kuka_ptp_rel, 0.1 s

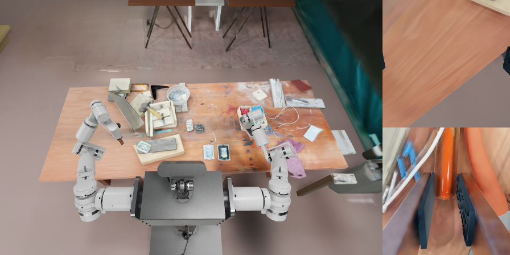R joints -43 67 60 -66 16 97 76, 553 -478 20, 16 -34 -93, -90 -44 0, 16. L joints -142 -66 123 -106 -63 133 -14, 408 426 227, -6 -2 -100, -66 -75 6, 94. Camera -165 -22 1336, 51 -1 -86, -1 -100 1

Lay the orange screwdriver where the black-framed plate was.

R: PTP_REL {A1 -0.03, A2 0.04, A3 0.19, A4 -0.70, A5 0.60, A6 0.70, A7 0.11}
R: GRIP(0.0)
